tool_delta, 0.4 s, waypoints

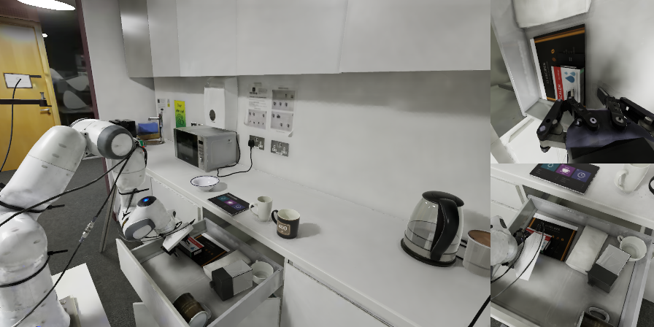R -283 744 963, 29 91 31, -64 42 -64, 59. Camera 578, 1 30 95, 100 -2 0

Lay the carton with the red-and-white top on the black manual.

R507466490469499488519
